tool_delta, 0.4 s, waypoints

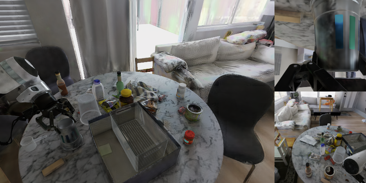R -290 472 405, 66 60 -46, 57 0 82, 70. Camera 583, 1 57 82, 100 -1 0

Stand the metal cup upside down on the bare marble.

R504510500502496499499
